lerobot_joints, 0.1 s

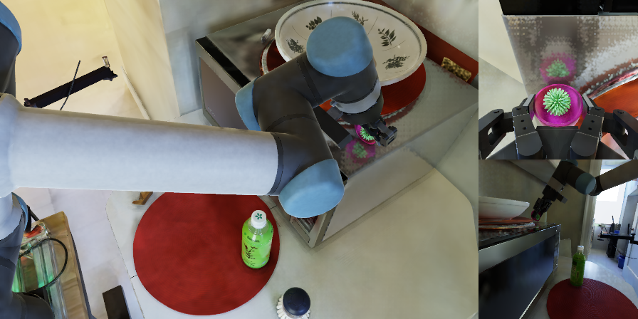R joints -199 -67 85 -138 -78 -200, 767 -62 338, 53 4 -85, -7 100 0, 55. Camera 321 -359 850, 29 54 -79, 88 -47 0
{"j1.pos": -198.6, "j2.pos": -66.9, "j3.pos": 85.0, "j4.pos": -138.0, "j5.pos": -78.0, "j6.pos": -199.7, "grip.pos": 64}

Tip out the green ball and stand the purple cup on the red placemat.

{"j1.pos": -198.6, "j2.pos": -66.9, "j3.pos": 85.0, "j4.pos": -138.1, "j5.pos": -78.0, "j6.pos": -199.7, "grip.pos": 17}
